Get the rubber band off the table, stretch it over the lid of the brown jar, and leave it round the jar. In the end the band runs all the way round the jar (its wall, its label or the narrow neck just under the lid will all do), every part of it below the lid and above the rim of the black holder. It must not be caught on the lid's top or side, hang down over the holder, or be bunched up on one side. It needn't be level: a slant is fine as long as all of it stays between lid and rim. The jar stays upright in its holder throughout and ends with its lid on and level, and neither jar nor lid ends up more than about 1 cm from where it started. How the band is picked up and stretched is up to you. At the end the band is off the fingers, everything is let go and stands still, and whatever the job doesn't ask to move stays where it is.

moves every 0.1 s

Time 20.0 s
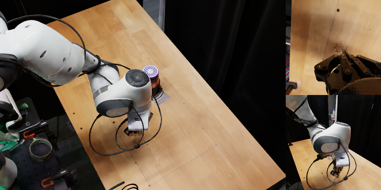C556 R490778394499600500571500571000e408632371

R500498501
hold
hold
hold
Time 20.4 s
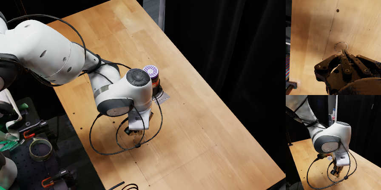C556 R490777394499600500571501571000e408632371

hold
R499510500
R499518500
R499524500
R501525501
R504523502
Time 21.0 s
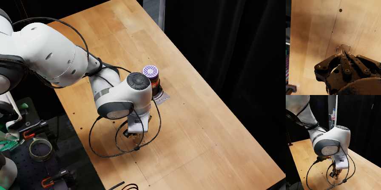C556 R488783393497600499571503571000e411634372

R506519503501500497500
R506515503501500497500
R506512503501500497500
R506510502501501497500
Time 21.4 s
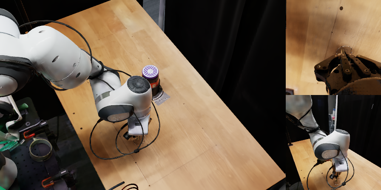C556 R488787393497600499571503571000e413636373

R506510502501501497500
R505509502501500497500
R505508502
R505506502
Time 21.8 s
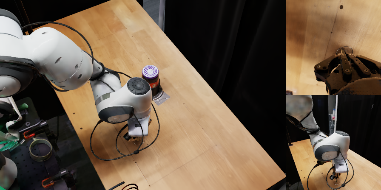C556 R488789393497600499571503571000e414637373

R505505502
R505504502
R505504502
R505504502
R505504502
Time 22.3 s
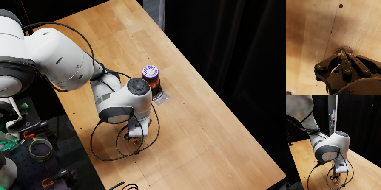C556 R489789394498600499571502571000e415638374

R503504501
R502503501
hold
hold
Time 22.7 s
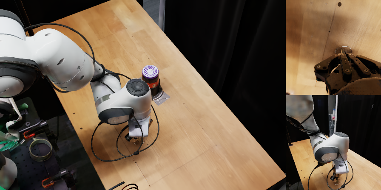C556 R490790394499600500571500571000e415638374

hold
R499500500500500500514
R499499500500500500512
R498500500500500500518
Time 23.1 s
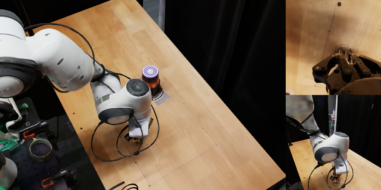C556 R490790394500600500571500571013e415638374

R498500500500500500509
R498501500500500500514
R499501500500500500506
R499501500500500500509
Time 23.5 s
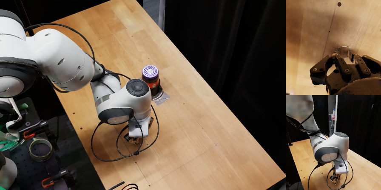C556 R490790394500600500571500571028e416638374

R499501500
R499501500500500500507
hold
R499501500500500500507
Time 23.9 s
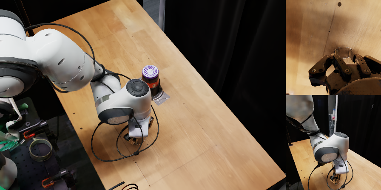C556 R490790394500600500571500571036e416638374

hold
hold
hold
hold
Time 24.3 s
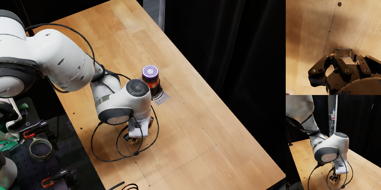C556 R490790394500600500571500571039e416638374

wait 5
R499499500
R499497500
R499493500
R499489500
R499485500
R499481500
R499482500
R498483499
R496486498
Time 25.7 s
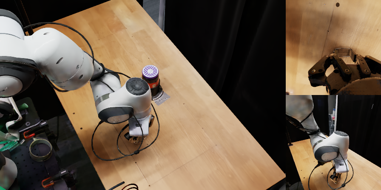C556 R491789395501600501571499571039e415638374

R495488497
R495488497
R495488498
R496489498
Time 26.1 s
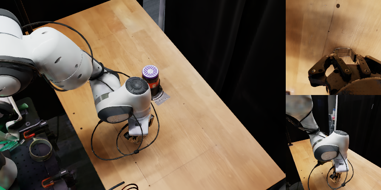C556 R490787395500600501571499571039e414637373

R497492498
R498496498
R499499498
R500502498
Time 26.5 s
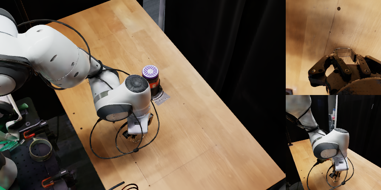C556 R489785394500600500571500571039e412635373

R501502499
R501502499
R502502500
R502502500
R502502500
R501502501
R501502501
R501502501
R502502500
R502502500
R502502500
R502502500
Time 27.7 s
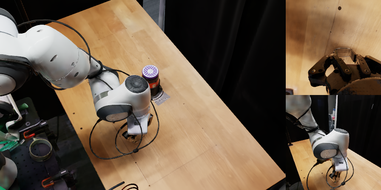C556 R489785394499600500571500571039e412635373

R502501501
R502500501
R503500501
R502500501
hold
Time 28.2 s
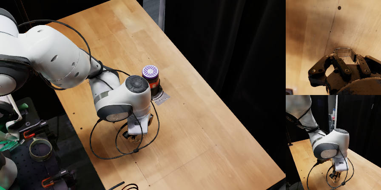C556 R489786394499600500571500571039e412636373

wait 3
R501495500499500499500
R500491500498500498500
R500483500494501495500
R499475499492503492500
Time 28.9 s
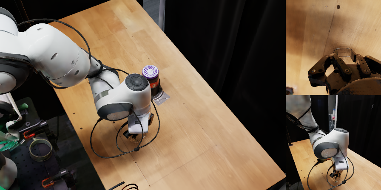C556 R490785394501600497571501570039e411635375

R498464500488503488500
R496457500486503485500
R492451501484504482500
R489448503483506481500
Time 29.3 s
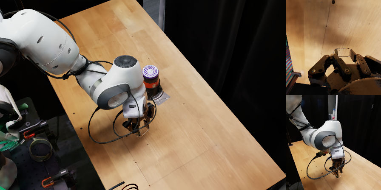C556 R493774395516597481573501568039e403631380

R486449505482506482500
R485451506481505483500
R487452507480505483500
R490453507480504482500
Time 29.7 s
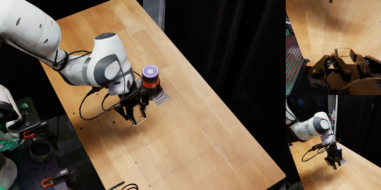C556 R490761399530587461576503564039e393627382

R494452507480504481500
R497452508479504481500
R499452508479503481500
R500452510479503481500
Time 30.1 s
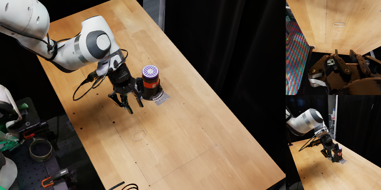C556 R488748403541570442580503561039e388626385

R501453511479502480500
R502454512478502480500
R503456514478502480500
R504457515478502480500
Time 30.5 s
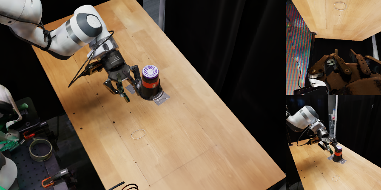C556 R486734406549549428582502557039e385627390

R506457512478501481500
R508457509478501482500
R509456506478501483500
R510456504479500484500
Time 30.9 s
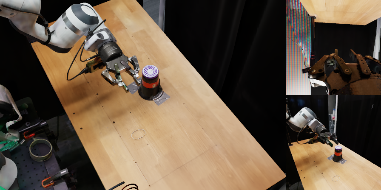C556 R486722408553524418584502555039e384631398

R510455505479500484500
R509455505479500484500
R508454505479500484500
R507454506478500484500
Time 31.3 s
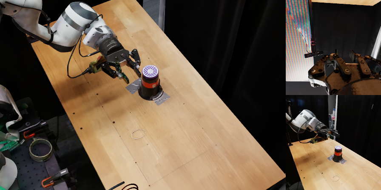C556 R487709409553499415585502552039e384635404

R507454506478500484500
R507454506478500484500
R508454506478500485500
R508454507478500485500
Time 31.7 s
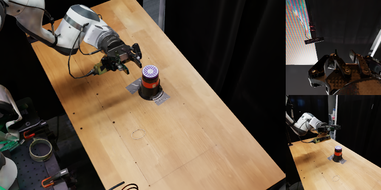C556 R488696409549474417586500551039e384639409

R507453507477501486500
R506453508477501486500
R503455512476500487500
R501457517475500487500
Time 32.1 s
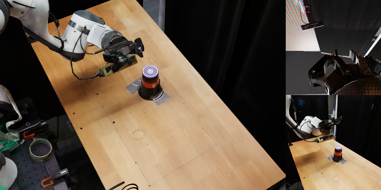C556 R488683410542451424587499549039e384643413

R498458520474499487500
R497459521474499486500
R496460522474499486500
R496461521474499487500
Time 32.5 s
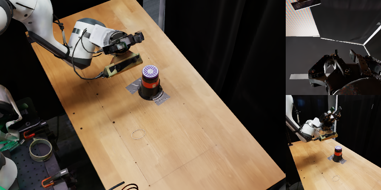C556 R486672415533429438587498549039e384647416

R495461520474499487500
R494462520473499487500
R494463519473499487500
R493464519473499488500
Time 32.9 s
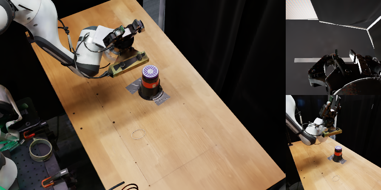C556 R485660420521412457587497549039e384650419

R493465519473499488500
R492465519473499488500
R495477515480499492500
R497489510487499497500
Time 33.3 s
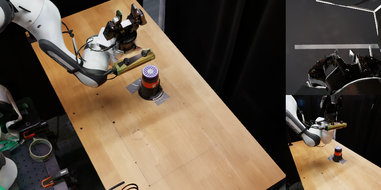C556 R483650424510403476587496549039e384651420

R498498508492499500500
R498501508494499501500
R498502508495499501500
R500501506496499501500
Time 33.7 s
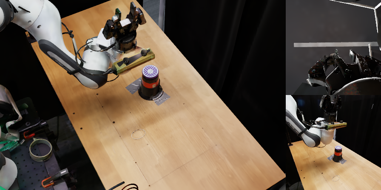C556 R482650425509403479587498549039e384651420

R500501503497499501500
hold
hold
R501499498
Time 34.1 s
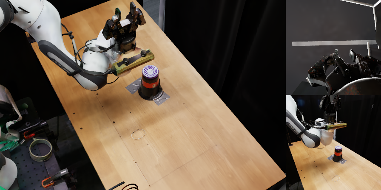C556 R482650426510402482587500550039e384651420

R501498498
R501498498
R501498498
R501498498
R501498498
R501498498
hold
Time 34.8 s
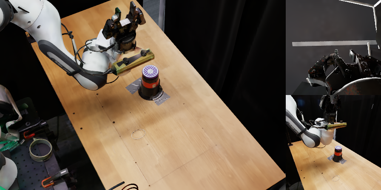C556 R482650426510402482587499550039e384650420

hold
hold
R501502500
R501502500
R505519494510500507490
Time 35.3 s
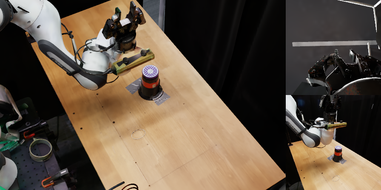C556 R483650426510402481587499550038e384650419

R508536487520500513490
R511550480530500518483
R512556478536499520491
R514558476539499520483
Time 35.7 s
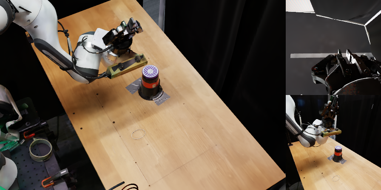C556 R484663422526412459587503549018e384648418

R516559474540499520491
R517560472540500520483
R517562471540500520491
R512568476540499521493
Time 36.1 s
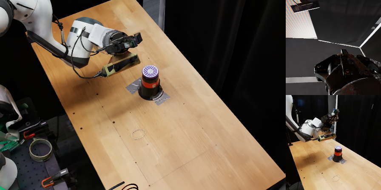C556 R488678415541439432586503550000e385644414

R506575481541499522500
R501580486541498523500
R498582489541498523500
R496583489540498523500
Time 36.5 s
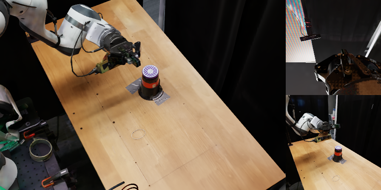C556 R491698412553479418584503554000e386638407

R494584487540498523500
R492585486540499524500
R489586486540499524500
R489580484540500526500
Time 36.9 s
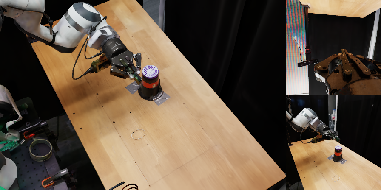C556 R492720410557522421581502559000e387631397

R488575482540500528500
R488570481539500530500
R488566481539499531500
R488564482539499532500
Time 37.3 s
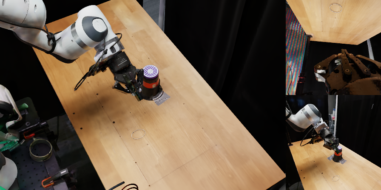C556 R492739405547564439578502563000e388625384

R489563483539499532500
R491561484539499531500
R494560485538500530500
R497561490532499525500
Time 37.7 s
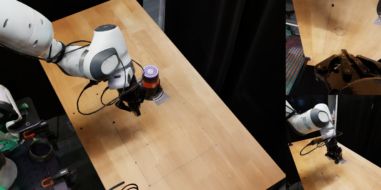C556 R489756400522593471574503567000e391624375

R500563496527499521500
R502569501522498518500
R504574503520498518500
R507558503514501512500
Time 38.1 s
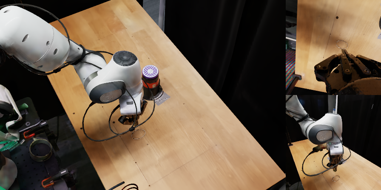C556 R486771399504600494568502573000e400628375

R511540502508503507500
R512525503504505503500
R509516505503506501500
R507513504503506501500
